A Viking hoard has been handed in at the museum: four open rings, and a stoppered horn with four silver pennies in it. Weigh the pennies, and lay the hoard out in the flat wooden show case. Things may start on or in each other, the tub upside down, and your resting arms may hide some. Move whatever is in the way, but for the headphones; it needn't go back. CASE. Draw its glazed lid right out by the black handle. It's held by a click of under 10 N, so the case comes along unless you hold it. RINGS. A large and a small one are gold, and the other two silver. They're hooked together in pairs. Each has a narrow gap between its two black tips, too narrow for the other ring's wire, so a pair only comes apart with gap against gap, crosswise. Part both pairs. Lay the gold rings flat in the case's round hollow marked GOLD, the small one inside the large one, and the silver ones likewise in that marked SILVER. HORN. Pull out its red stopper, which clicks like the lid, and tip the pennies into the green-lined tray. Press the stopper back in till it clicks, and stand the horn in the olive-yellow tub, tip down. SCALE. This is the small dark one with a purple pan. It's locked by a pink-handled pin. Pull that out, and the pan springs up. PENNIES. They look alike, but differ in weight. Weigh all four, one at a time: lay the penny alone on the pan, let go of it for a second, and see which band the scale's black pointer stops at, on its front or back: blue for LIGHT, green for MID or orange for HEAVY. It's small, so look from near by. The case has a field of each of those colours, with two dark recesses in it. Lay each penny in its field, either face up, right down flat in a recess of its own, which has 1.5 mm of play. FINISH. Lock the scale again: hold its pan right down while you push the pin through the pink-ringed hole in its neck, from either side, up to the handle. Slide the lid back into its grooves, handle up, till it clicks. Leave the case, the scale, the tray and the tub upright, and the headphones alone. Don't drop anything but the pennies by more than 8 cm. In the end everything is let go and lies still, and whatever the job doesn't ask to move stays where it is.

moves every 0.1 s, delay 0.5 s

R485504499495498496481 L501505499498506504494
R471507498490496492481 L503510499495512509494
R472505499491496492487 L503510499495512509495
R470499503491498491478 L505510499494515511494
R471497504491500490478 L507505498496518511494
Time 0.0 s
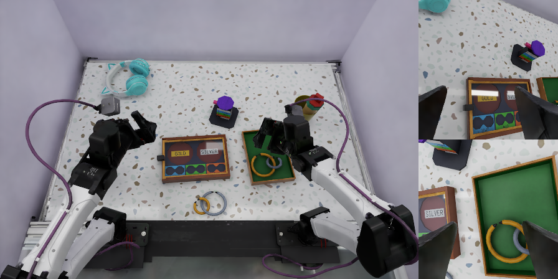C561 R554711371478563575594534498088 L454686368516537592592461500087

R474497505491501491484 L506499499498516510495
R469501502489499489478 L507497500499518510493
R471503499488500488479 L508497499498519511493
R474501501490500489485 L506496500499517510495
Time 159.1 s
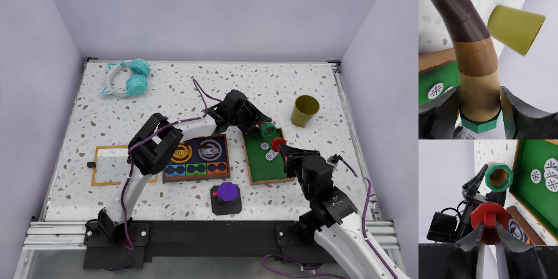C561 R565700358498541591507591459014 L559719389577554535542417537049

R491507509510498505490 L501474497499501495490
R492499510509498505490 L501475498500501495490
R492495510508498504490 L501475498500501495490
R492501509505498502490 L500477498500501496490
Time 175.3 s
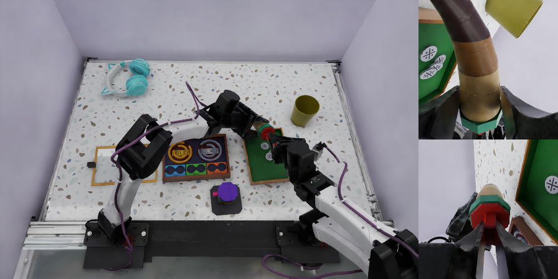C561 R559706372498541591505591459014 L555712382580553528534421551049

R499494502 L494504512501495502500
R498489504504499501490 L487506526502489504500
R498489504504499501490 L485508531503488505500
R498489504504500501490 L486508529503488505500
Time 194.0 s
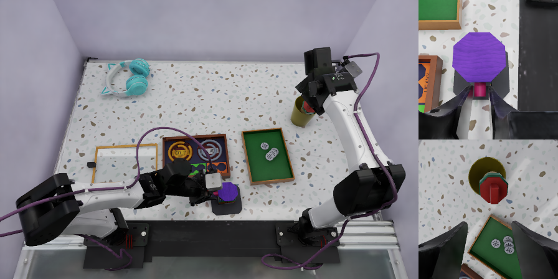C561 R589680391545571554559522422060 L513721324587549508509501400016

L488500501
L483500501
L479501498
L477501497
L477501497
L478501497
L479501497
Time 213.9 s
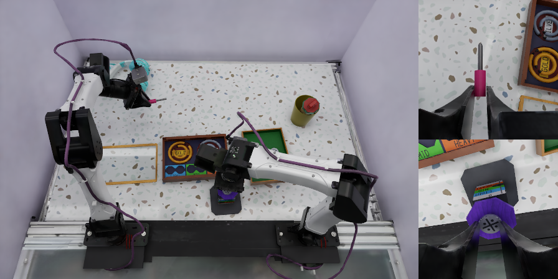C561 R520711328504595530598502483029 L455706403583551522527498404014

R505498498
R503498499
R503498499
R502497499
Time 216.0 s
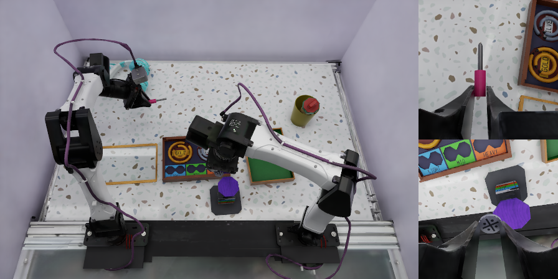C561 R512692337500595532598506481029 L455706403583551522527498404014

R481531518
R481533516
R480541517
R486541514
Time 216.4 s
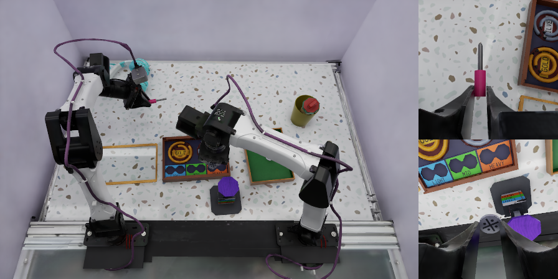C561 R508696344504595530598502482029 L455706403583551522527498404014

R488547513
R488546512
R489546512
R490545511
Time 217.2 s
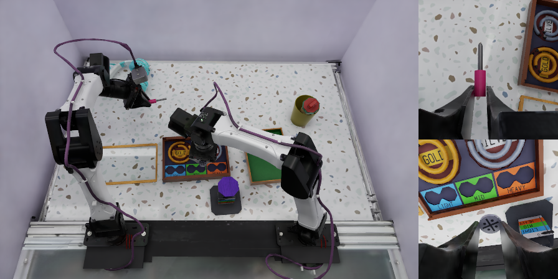C561 R501714352503596529598502482029 L455706403583551522527498404014

R501527502
R500526502
R501525501
R501524500
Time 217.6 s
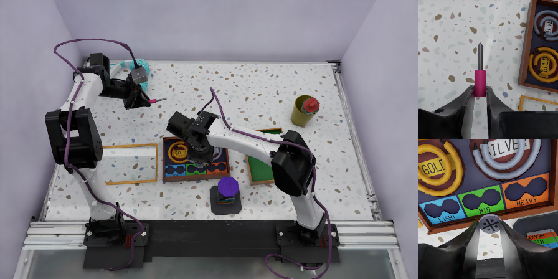C561 R498722355503595530598503483029 L455706403583551522527498404014

R502524500
R502523500
R503520500
R503518499
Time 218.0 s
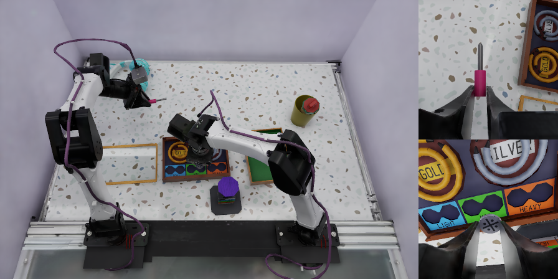C561 R498725356502595530598503483029 L455706403583551522527498404014

R504516498
R504515498
R504515498497500498490
R504515498498500498490
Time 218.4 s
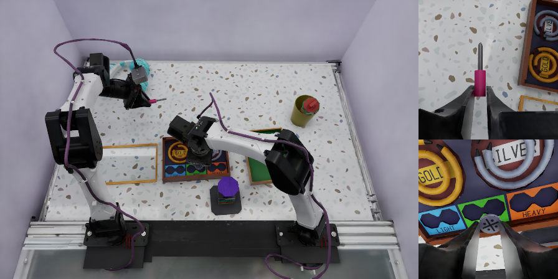C561 R497728356502595530598504483029 L455706403583551522527498404014

R504513498
R503509498
R500502499
R498499501
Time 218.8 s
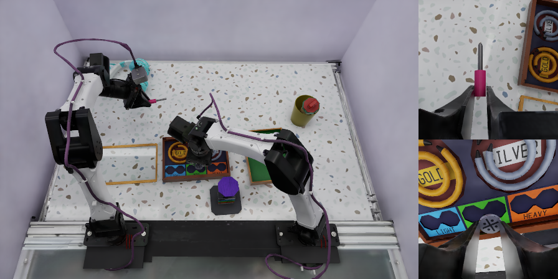C561 R497729356502595530598504483029 L455706403583551522527498404014

hold
hold
hold
R501502501
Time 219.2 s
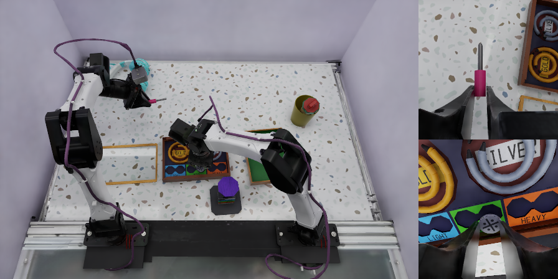C561 R499732356504596528598501483029 L455706403583551522527498404014

R502504502
R502506503502500500490
R503508503
R502508502
R501504503
R501502503
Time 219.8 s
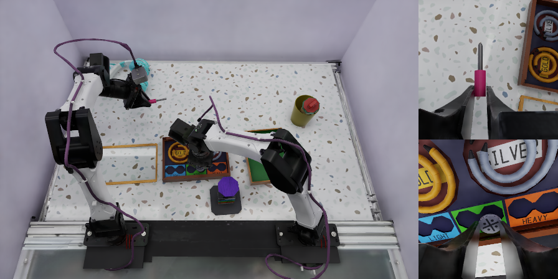C561 R498732356503596529598502483029 L455706403583551522527498404014

R502502502
R503502502
R503502501
R502500502
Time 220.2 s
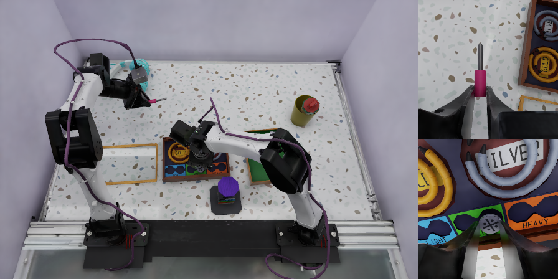C561 R499734356503596529598503483029 L455706403583551522527498404014

R502500502
R501500502
hold
hold
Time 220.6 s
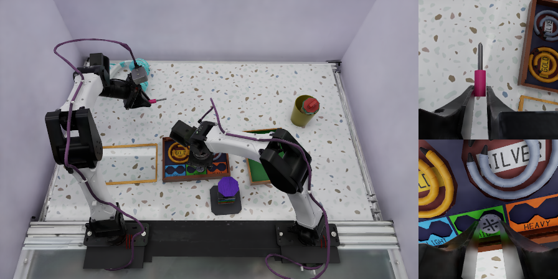C561 R499735356502596529598503483029 L455706403583551522527498404014

hold
hold
hold
R500500500499500500514
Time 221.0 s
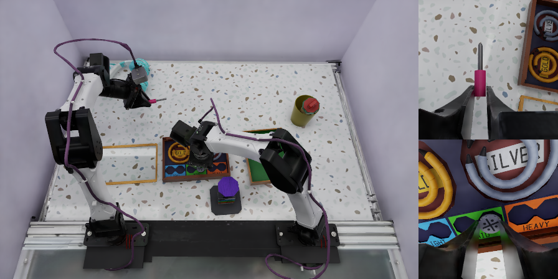C561 R499735356503595530598503483029 L455706403583551522527498404014

R500500499499500500511
R499499500500500500511
R499499499
hold
hold
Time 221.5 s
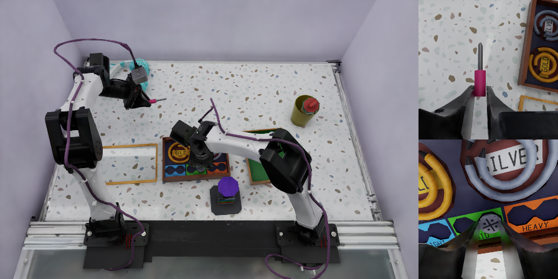C561 R499735357503595530598502483029 L455706403583551522527498404014

hold
hold
hold
hold
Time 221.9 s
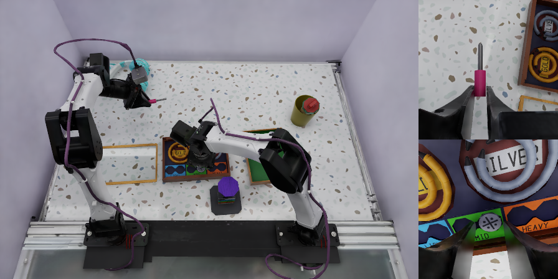C561 R499735357503595530598502483039 L455706403583551522527498404014

R501484500
R502469500
R516465503500501500500
R529466506500502501500
R543470508500503501500
R551476508500504501505
R551482506499503501505
R548486504499502501500
R531489502
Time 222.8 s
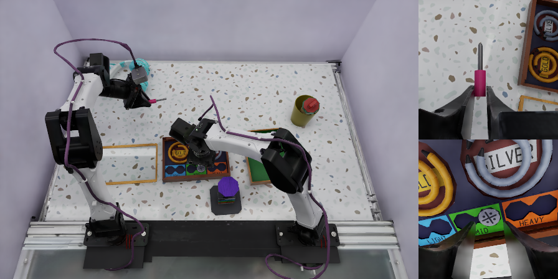C561 R500731357504595530598501482039 L455706403583551522527498404014

R529491503500500503500
R531493503500500503500
R540495504500501503500
R529493505500501504500
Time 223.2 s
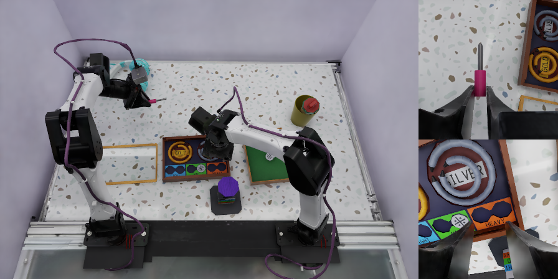C561 R516725361507595530597500476044 L455706403583551522527498404014

R527495506501500505500
R527499506501500505500
R537503506501501504500
R527499506501500504500
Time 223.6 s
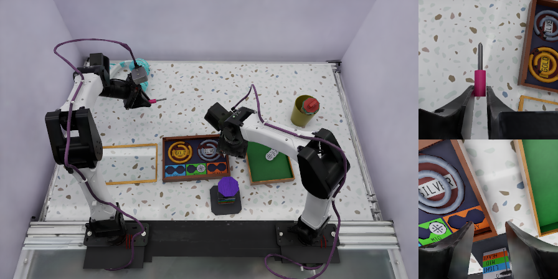C561 R528724362510595528596498474044 L455706403583551522527498404014

R525499507502499505500
R523501507502499505500
R528505506502500505500
R527504506502500504500
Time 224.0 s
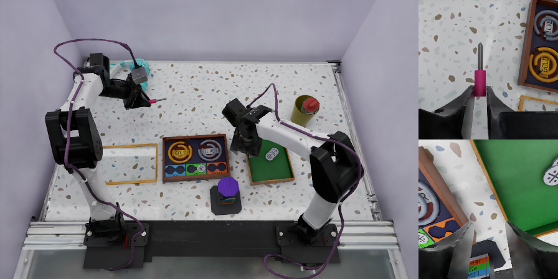C561 R539725364511595528595498470044 L455706403583551522527498404014

R519502506503499505500
R512500506503498505500
R509499506503498505500
R507499505503498504500
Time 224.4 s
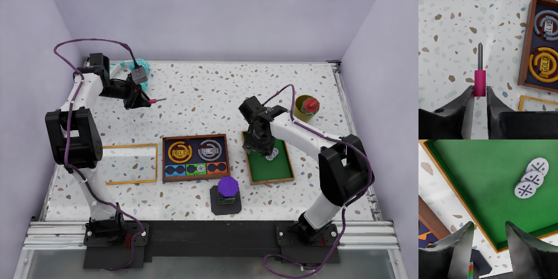C561 R550726366512596527594497467044 L455706403583551522527498404014

R505499504503498504500
R505499503503498504500
R505498503503499505500
R505498503503499505500
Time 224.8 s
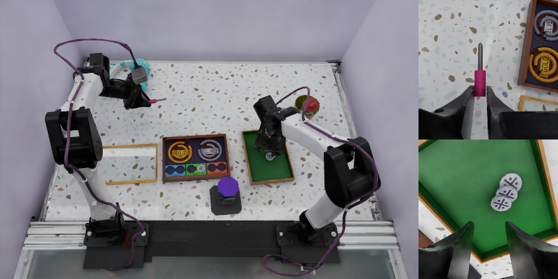C561 R558728367513596526594497465044 L455706403583551522527498404014

R503497503502499504500
R500497502502499504500
R497497502502499504500
R496497502502499504500
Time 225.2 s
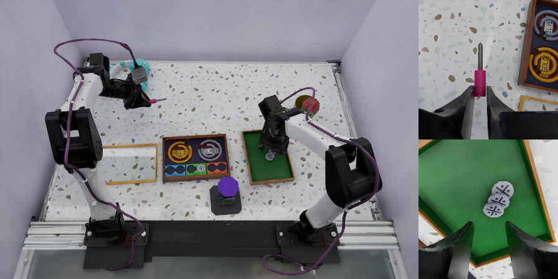C561 R562729368513596527594497465044 L455706403583551522527498404014

R496497502502499504500
R496497502502499504500
R497497502502499504500
R498497501502499503500
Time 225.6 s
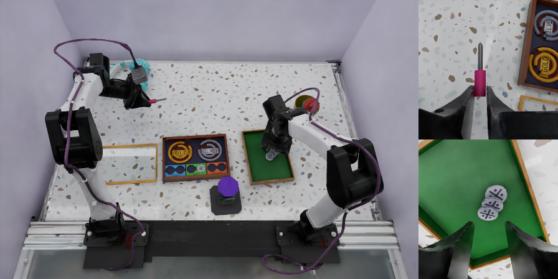C561 R564730368512596527594498465044 L455706403583551522527498404014

hold
hold
hold
hold
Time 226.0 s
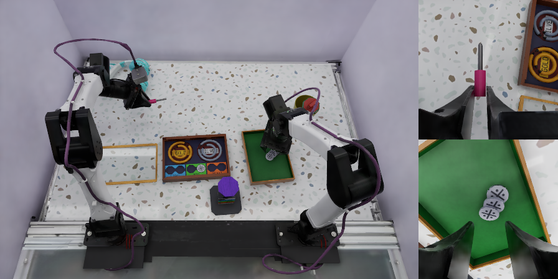C561 R563729368511596527594499465044 L455706403583551522527498404014

hold
R500509499500506500500
R499516498500511500500
R500521498500515500500
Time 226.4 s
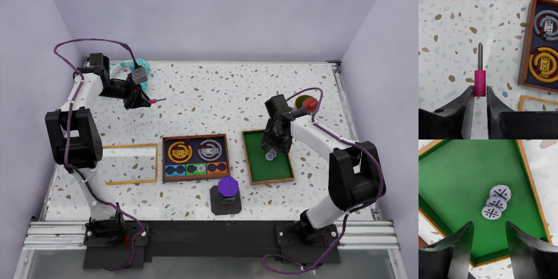C561 R563728369508595529594502466044 L455706403583551522527498404014

R500522500500517499500
R501519502500513498500
R501517503500510498500
R502511503501506498500
R502508502501504497500
